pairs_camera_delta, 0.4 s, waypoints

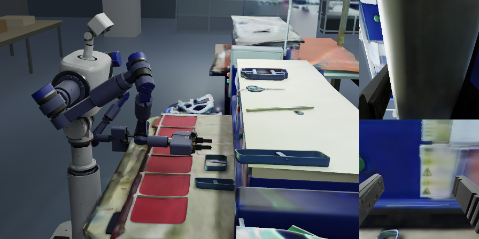R 117 100 1710, 99 4 -12, -13 35 -93, 59. L -253 122 2493, 99 5 -12, -1 94 34, 35. Base. Head -3 48. Camera 993, 0 -94 -34

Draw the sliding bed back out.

R: position x=+0 y=+0 z=+0 rotation rx=-0.1 ry=+0.0 rz=+0.0 grip=+1 | L: position x=+0 y=-1 z=+1 grip=+24 | base forward=+0 left=+0 turn_left=+0.0
